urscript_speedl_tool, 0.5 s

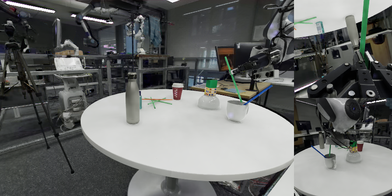R 440 58 740, -93 37 -8, -1 -23 -97, 7. Camera 312, 0 26 97, 100 -1 0

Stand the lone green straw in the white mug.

speedl(in_tool([0.104, -0.015, 0.027, 0.00, 0.00, 0.00]), a=5)
rq_move(234)
